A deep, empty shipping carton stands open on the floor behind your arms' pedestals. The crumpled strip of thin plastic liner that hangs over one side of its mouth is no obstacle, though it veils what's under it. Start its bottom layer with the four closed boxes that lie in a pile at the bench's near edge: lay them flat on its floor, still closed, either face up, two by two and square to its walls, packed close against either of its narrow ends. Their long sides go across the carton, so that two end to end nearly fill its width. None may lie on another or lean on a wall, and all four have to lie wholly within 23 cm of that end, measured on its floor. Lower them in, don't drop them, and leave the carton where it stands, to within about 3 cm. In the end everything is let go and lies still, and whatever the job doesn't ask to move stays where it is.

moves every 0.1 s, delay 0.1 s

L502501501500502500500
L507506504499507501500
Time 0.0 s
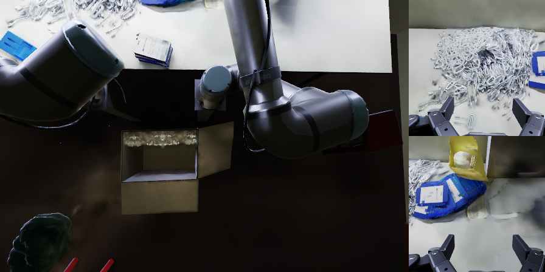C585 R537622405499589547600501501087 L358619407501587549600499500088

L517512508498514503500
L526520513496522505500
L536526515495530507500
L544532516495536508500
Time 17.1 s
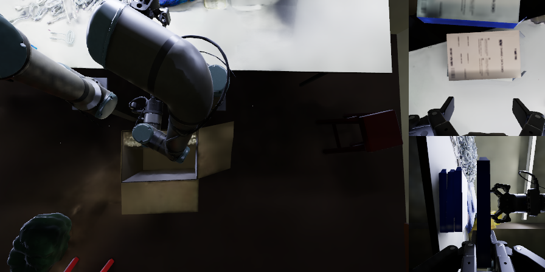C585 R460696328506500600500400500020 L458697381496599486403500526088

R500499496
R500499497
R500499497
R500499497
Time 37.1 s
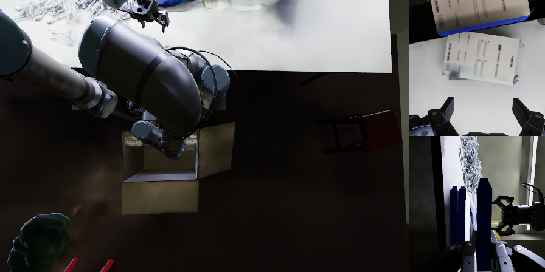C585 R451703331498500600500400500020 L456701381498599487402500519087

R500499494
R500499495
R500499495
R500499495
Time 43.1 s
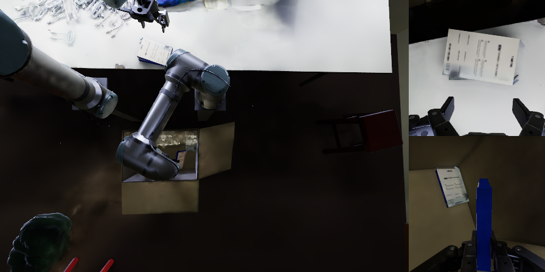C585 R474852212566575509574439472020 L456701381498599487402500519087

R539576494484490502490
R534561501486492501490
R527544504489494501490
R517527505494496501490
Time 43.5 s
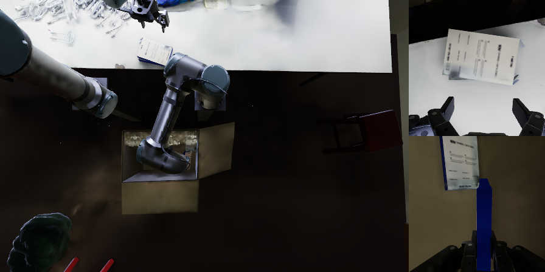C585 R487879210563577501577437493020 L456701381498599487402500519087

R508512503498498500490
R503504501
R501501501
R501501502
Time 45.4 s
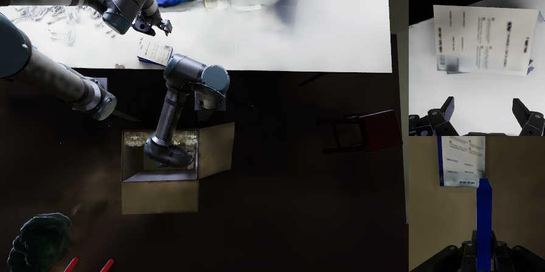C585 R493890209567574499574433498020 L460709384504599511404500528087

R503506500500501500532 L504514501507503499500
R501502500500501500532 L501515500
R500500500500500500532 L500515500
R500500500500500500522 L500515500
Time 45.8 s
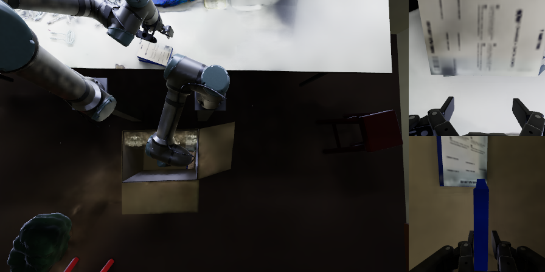C585 R494892209567574498574433498036 L461714385506598519405499531087

R500500500500500500510 L500515500
L499517499
L499516499
L500514499
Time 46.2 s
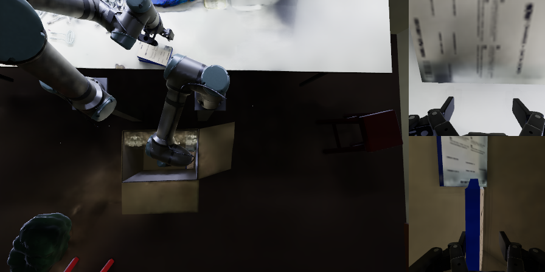C585 R494892209567574498574433498052 L461720385506598519405499531087

R497505500 L499510497
R493510500 L498507494
R494509501 L498504494
R495508501 L497501491
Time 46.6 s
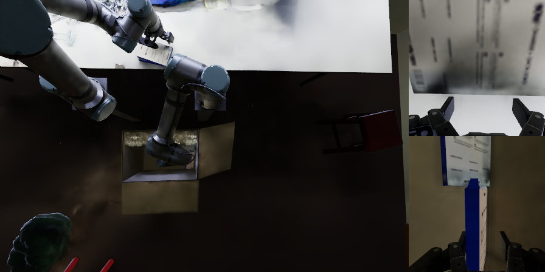C585 R493893209567574498574433498052 L460723384506598519405499531087

R496507501 L496500488
R494510501 L495499485
R494509501 L495500485
R495507501 L496499488
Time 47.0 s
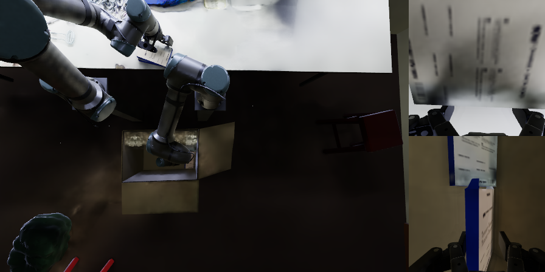C585 R491897209567574498574433498052 L459724379506598519405499531087

R495508501 L496500487
R495509501 L496499487
R495511501 L495500484
R497508501 L496499489
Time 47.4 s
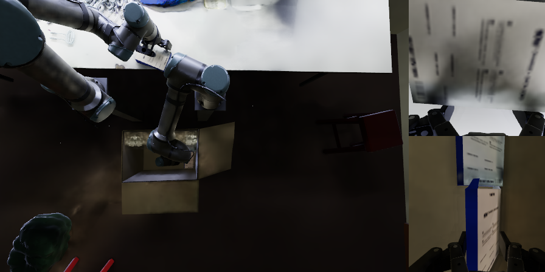C585 R489900209567574498574433498052 L457724374506598519405499531087

R494505501 L498494495
R490501501 L500488501
R486500501 L501483503
R490500501 L501487503
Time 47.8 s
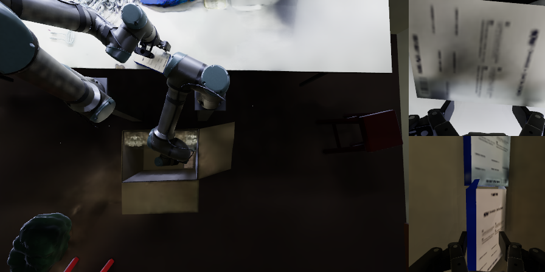C585 R487901210567574498574433498052 L457721373506598519405499531087

R494500499 L500493499
R498501500 L498499494
R498502500 L494500490500495500500
R499503501 L490500489500489500500
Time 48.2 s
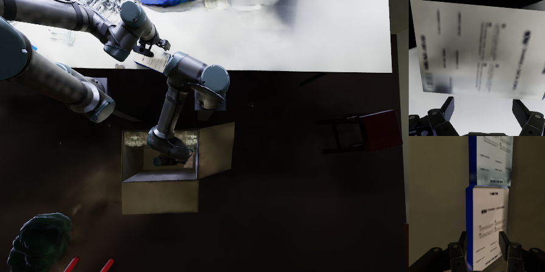C585 R485901209567574498574433498052 L457719372506598519405499531087

R499502501 L492499493500490500500
R504501500 L492499492500489500500
R508500500 L491500490500488500500
R508500500 L492500491500489500500
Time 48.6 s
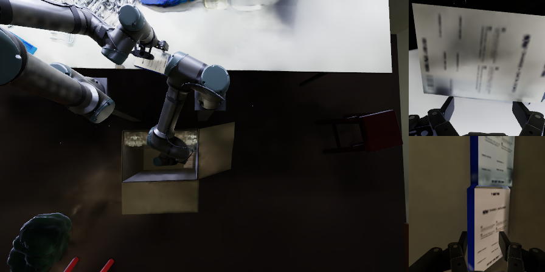C585 R485902210567574498574433498052 L454719369503598520402499520087

R508500500 L493500491500490500500
R508500499 L493499490500489500500
R508500499 L494500491500490500500
R507500500 L497499496500495500500
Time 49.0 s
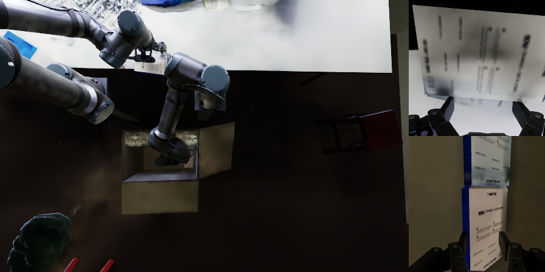C585 R488902209567574498574433498052 L451719366500598520400499505087

R507500500 L499498499
R506500501 L500493503
R504500501 L500489507
R503500501 L501491508
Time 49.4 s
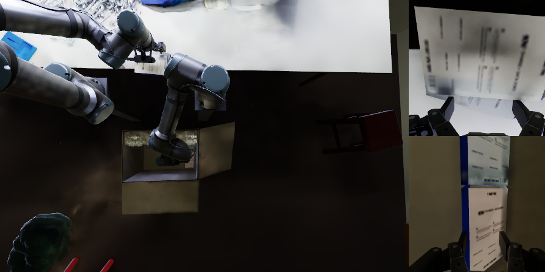C585 R490902209566575498575434498052 L450718365499598520400499500087

R499498501 L503492506496504500500
R496495501 L506492506493507501500
R495494501 L507490507492508501500
R495492499 L507490507491508502500
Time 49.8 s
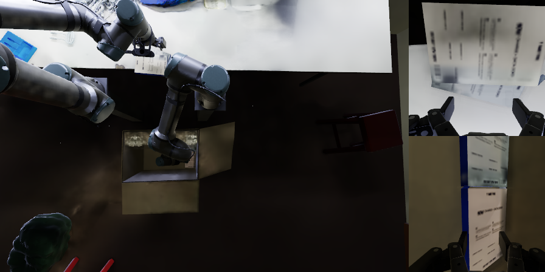C585 R489901210567574499574433498052 L451714368500599514400499506087

R496491498 L507490507490509502500
R497491498 L507490506491508501500
R497490498 L507491506492508501500
R497489499 L507490506491508501500
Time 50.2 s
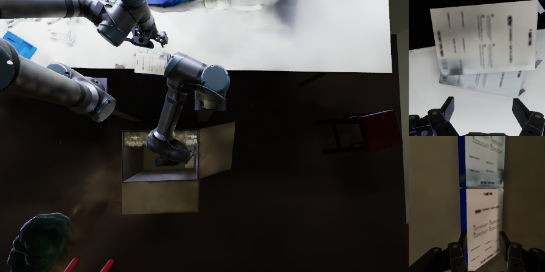C585 R488899210567574499574433498052 L453711370499600504401498515087

R497490499 L506491507491508502500
R497490498 L506491506491508501500
R497490498 L507491507490509502500
R497490498 L507491506491508501500
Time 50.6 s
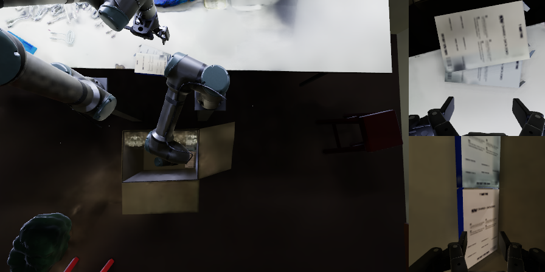C585 R488895210567574499574433498052 L456708372497600492404499527087

R498495498 L504495503495504501500
R498498498
R499499498
hold
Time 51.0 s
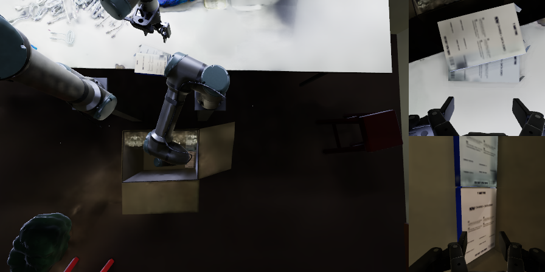C585 R488894210567574498574433498052 L457706373495599486405500532087

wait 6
R498497500
R492488501501498500500
R484475502501495499500
R476459504501492499500
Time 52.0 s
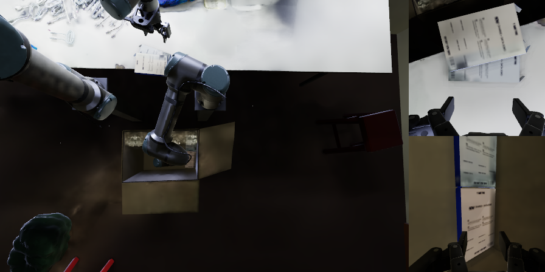C585 R486891210567574500574433499052 L457706373495599486405500532087

R471445508501490498500
R469430515501488497500
R469417524501487495500
R471405534500486493500
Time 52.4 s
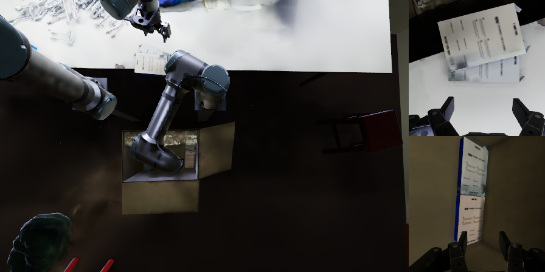C585 R476870214569572510572431507052 L457706373495599486405500532087

R475396543500486491500
R482390552499485490500
R490387560498486488500
R498388566497486487500
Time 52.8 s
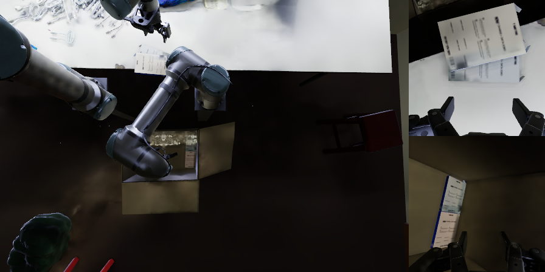C585 R467831230573564523561423519052 L457706373495599486405500532087

R504392567497488486500
R510400566497489487500
R514412560496491488500
R516428552496493489500
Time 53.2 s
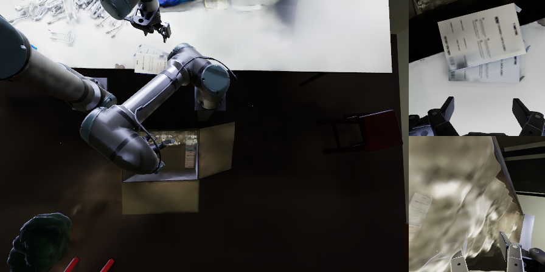C585 R468797252578553532545416529052 L457706373495599486405500532087

R514447539497495492500
R509468524499497495500
R504486510
R501497503
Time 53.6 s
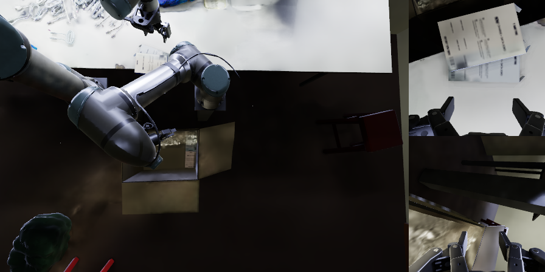C585 R473775267581545537533412535052 L457706373495599486405500532087

hold
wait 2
R500498505500499500500
R500491517503495499500
R500480534507489499500
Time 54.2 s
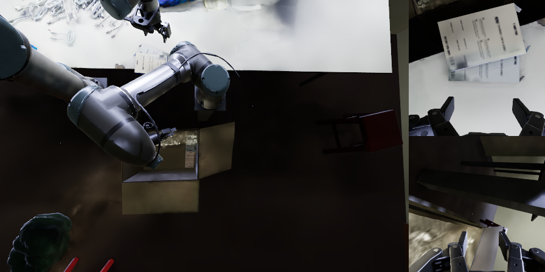C585 R473774269581545538532412535052 L457706373495599486405500532087

R498468551512483499500
R495458563514478499500
R490448571516474499500
R485440575516471498500
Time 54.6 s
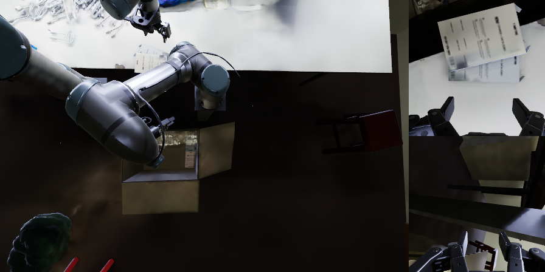C585 R472762289571536561524407528052 L457706373495599486405500532087

R478435574516470497500
R472433570516469495500
R468434562515469494500
R467438552514470494500
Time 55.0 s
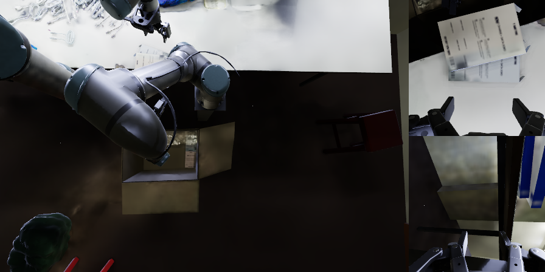C585 R463738315542518589512402514052 L457706373495599486405500532087

R467446541511474494500
R470456530509478495500
R476467520507483495500
R485480511504489497500
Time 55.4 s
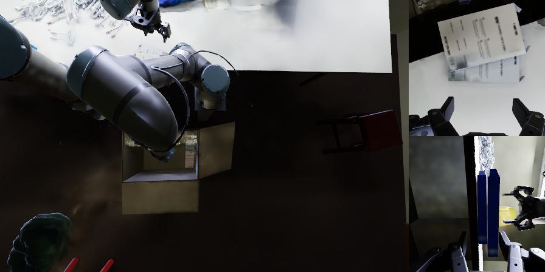C585 R451719330512503599502400503052 L457706373495599486405500532087

R494492505502495499500
R499498501
hold
hold
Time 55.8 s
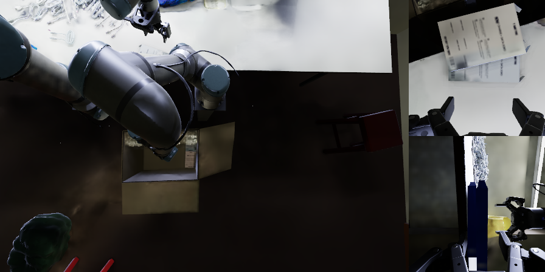C585 R449715332505500600500400500052 L457706373495599486405500532087

hold
R500500505
R501500512
R501500517
R501500517
R501500516500501500500
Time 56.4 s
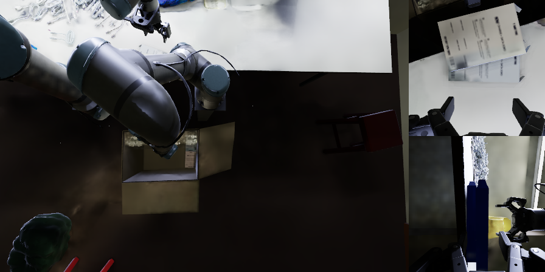C585 R449715336505500600500400500052 L457706373495599486405500532087

R501500515
R501500509499501500460
R501500504499500500460
R500500500500500500460
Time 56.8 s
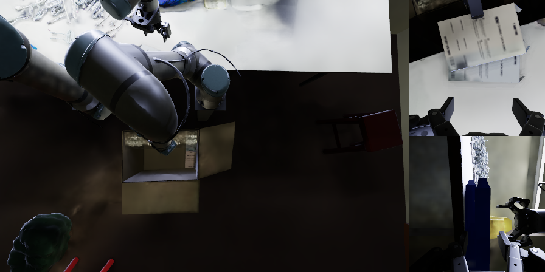C585 R449715340506500600500400500043 L457706373495599486405500532087

R500500500500500499465
R500500500500500500480
R500500500500500500480
R500500500500500500480
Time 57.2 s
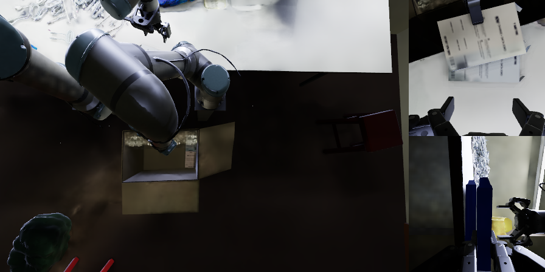C585 R449715341506500600500400500020 L457706373495599486405500532087

hold
hold
hold
hold
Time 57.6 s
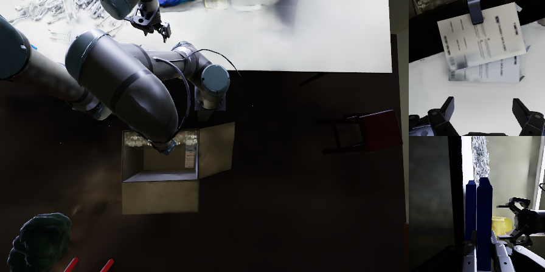C585 R449715340506500600499400500020 L457706373495599486405500532087

R500494500
R500488500
R500488494
R500493488
R500497484
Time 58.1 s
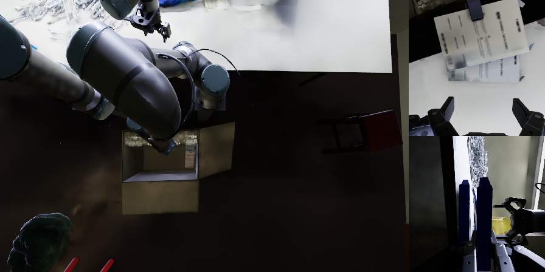C585 R449712340506500600499400500020 L457706373495599486405500532087

R500497484
R500497484
R500497484
R500497485
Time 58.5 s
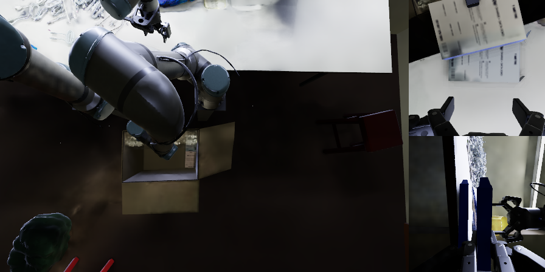C585 R450711334506500600499400500020 L457706373495599486405500532087

R499498489
R499498490
R500498490
R500498489
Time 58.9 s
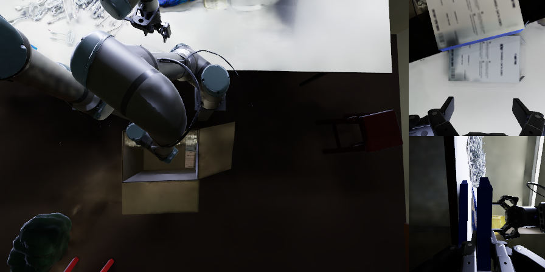C585 R450710330506500600499400500020 L457706373495599486405500532087

R500498491
R500498492
R500498492
R500498492
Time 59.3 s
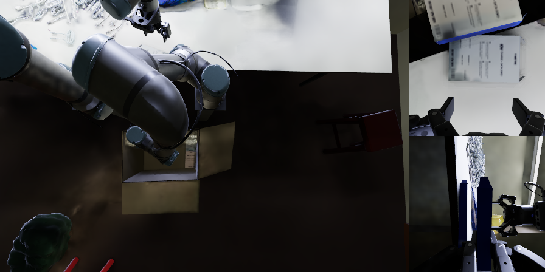C585 R450710327506500600499400500020 L457706373495599486405500532087

R499499493
R500499494
R499499495
R500499496
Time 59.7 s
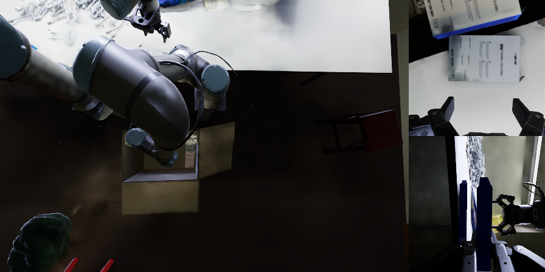C585 R450709324506500600499400500020 L457706373495599486405500532087

R500499496
R500499496
R500499496
R500499496
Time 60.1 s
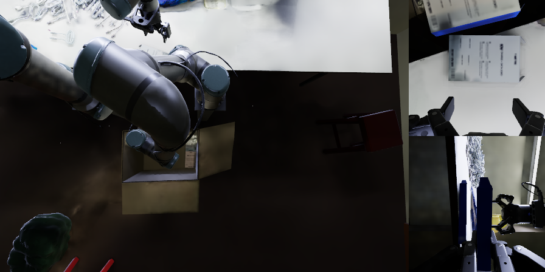C585 R450709323506500600499400500020 L457706373495599486405500532087

R500499496
R500500496
R499500497
R500500497
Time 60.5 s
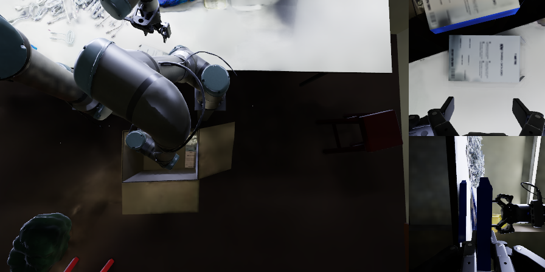C585 R450709322506500600499400500020 L457706373495599486405500532087

R500499497
R500499497
R499499497
R500500497
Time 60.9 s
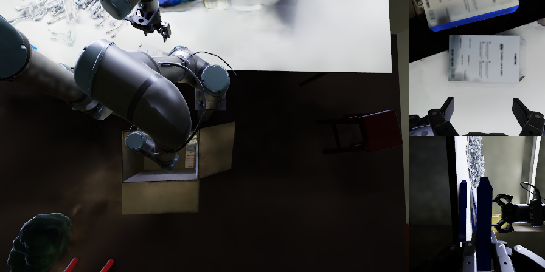C585 R450708321506500600499400500020 L457706373495599486405500532087

R500500497
R500500498
hold
hold
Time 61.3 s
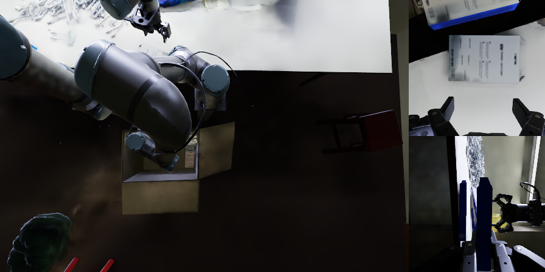C585 R450708320506500600500400500020 L457706373495599486405500532087

hold
R502503498500502502490
R509511494498506507490
R518524488495514515490
R526537480493521522490
R530548469492528527490
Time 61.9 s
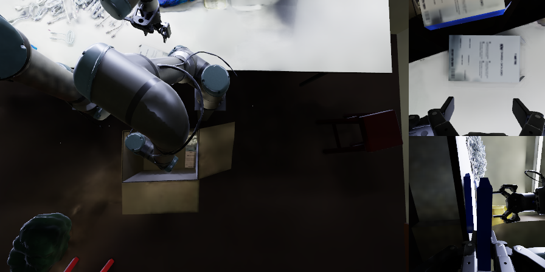C585 R453712318513504599508400503020 L457706373495599486405500532087

R531556457492533530490
R529561445492538531490
R524563434494542529490
R517561426495544526490
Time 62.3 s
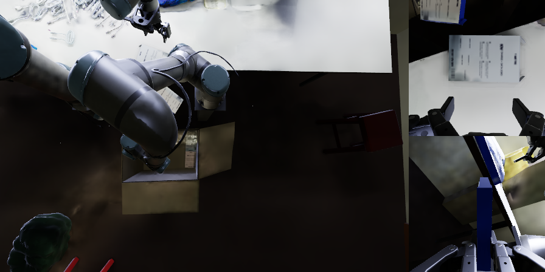C585 R464731304546525585545411502020 L457706373495599486405500532087

R508555421496544522490
R500546421496541517490
R493537426497537513490
R490528437497531509490
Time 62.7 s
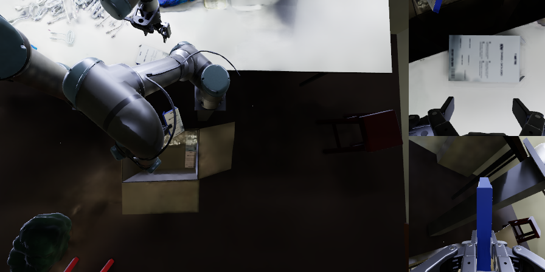C585 R469754272575549544564428473020 L457706373495599486405500532087

R490519452498524505490
R492510471498515502490
R496504488500507501490
R498501498
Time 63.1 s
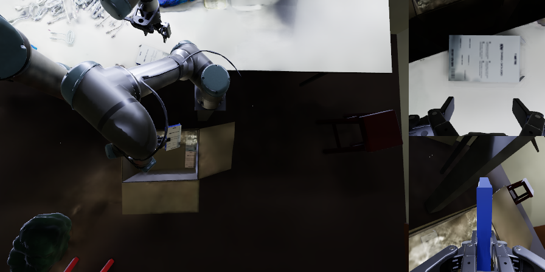C585 R466760256581555522559431458020 L457706373495599486405500532087

hold
hold
hold
R498505496499499501490
R493521486498499503490
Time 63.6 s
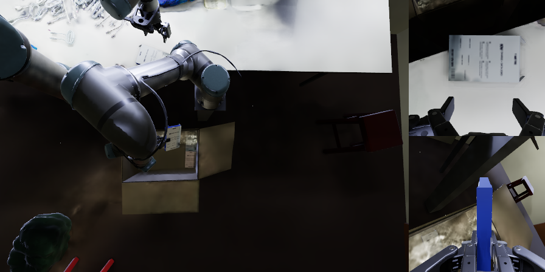C585 R465761255581556521558431457020 L457706373495599486405500532087

R486543472496497505490
R480567459495497508490
R478587448493495510490
R481604442491495512490
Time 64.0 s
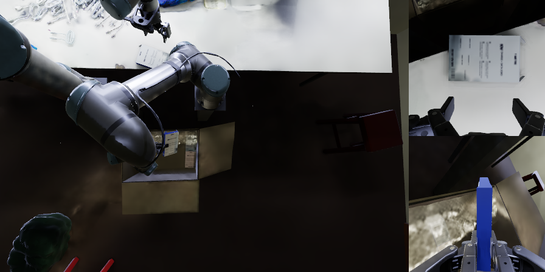C585 R461774247577561520563433462020 L457706373495599486405500532087

R487617440490494512490
R494625443489494513490
R502628448488494513490
R511625457487495512490
